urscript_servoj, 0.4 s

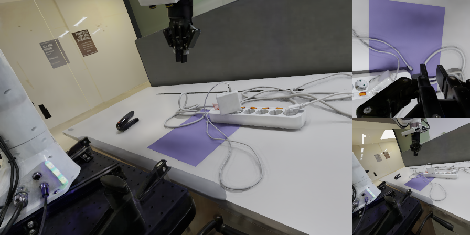R joints -3 5 -19 -126 12 116 -30, 454 -147 273, -16 23 -96, 2 97 23, 20. Camera -13 -624 348, 57 74 -36, 67 -67 -31
servoj([-0.0576, 0.0836, -0.3358, -2.1917, 0.2167, 2.0186, -0.5309])
rq_move(199)

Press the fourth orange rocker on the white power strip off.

servoj([-0.0896, 0.2223, -0.3448, -2.0776, 0.2749, 2.0493, -0.5864])
rq_move(255)
